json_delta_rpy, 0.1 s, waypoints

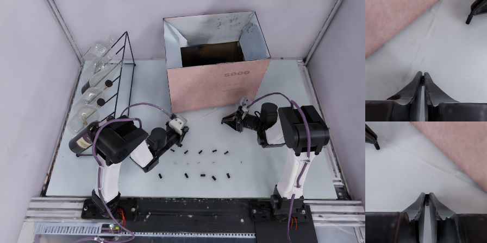R 369 -135 40, 43 89 -18, 90 -44 1, 6. L 328 28 35, 75 -63 -19, -65 -76 -1, 3. Camera -183 9 954, 51 3 -86, 2 -100 -3

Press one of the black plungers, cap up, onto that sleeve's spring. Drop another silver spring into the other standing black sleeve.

{"right": {"position": {"x": -4.1, "y": 0.1, "z": -2.5}, "rotation": {"roll": -0.3, "pitch": 0.6, "yaw": 0.0}, "grip": 0.01}, "left": {"position": {"x": -0.1, "y": -0.1, "z": 0.0}, "rotation": {"roll": 0.1, "pitch": 0.2, "yaw": 0.2}, "grip": 0.01}}
